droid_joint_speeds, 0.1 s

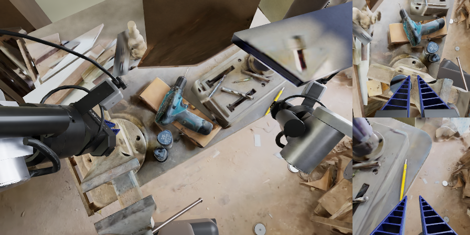R joints -34 -78 36 -119 -40 78 -3, 418 -401 77, 49 -33 -80, -57 -82 -1, 25. L joints -74 66 -40 -122 87 86 66, 369 92 226, 27 -33 -91, -77 -64 0, 17. Camera 237 -43 729, 28 -2 -96, -8 -100 0

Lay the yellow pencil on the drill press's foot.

[0.00, 0.01, -0.02, 0.01, -0.01, 0.01, 0.00, 0.77, 0.00, 0.00, 0.00, 0.00, 0.00, 0.00, 0.00, 0.85]
